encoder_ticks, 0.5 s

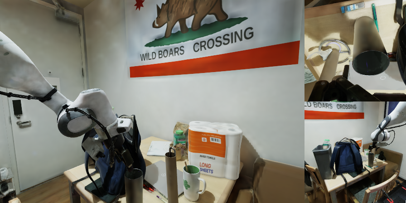R joints -7 5 -7 -134 5 161 -11, 582 -144 239, 34 -6 -94, 18 98 0, 89. Camera 223 -619 574, 74 66 -11, 66 -75 -1
1966,2108,1970,524,2101,3875,1924,89

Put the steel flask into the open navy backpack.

1961,2202,1979,541,2153,3950,1879,89
